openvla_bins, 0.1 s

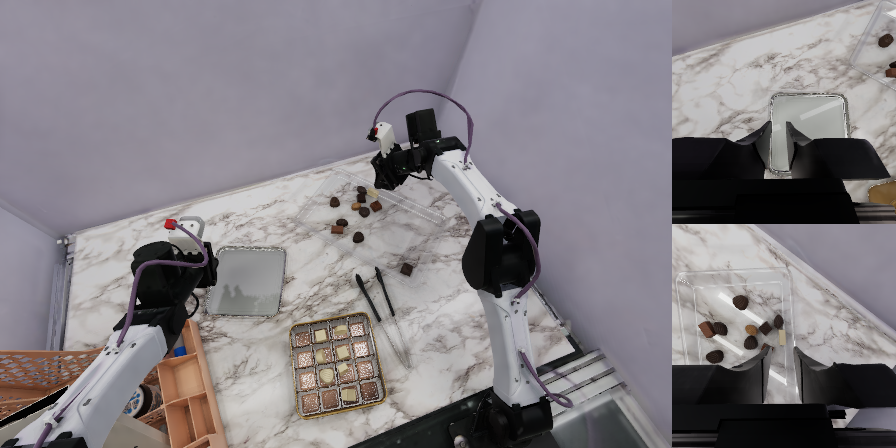R 124 -127 862, -59 1 81, 56 -71 42, 34. L -297 85 725, 1 -44 90, 100 1 -1, 26. Camera 756, -1 -52 -85

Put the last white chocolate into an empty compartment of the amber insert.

128 128 128 128 128 128 100 128 128 128 128 128 128 78
